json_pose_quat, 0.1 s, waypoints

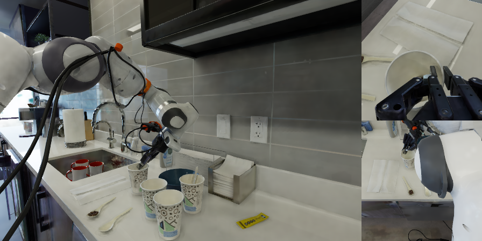R 595 229 104, -42 55 -72, 86 50 -11, 13. Camera 127 -442 390, 73 67 -11, 67 -74 -2
{"arm": {"position": [0.595, 0.229, 0.104], "rotation": [0.345, -0.481, -0.795, -0.137], "gripper": 0.013}}

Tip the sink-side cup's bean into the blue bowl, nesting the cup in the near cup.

{"arm": {"position": [0.596, 0.229, 0.102], "rotation": [0.344, -0.483, -0.794, -0.134]}}
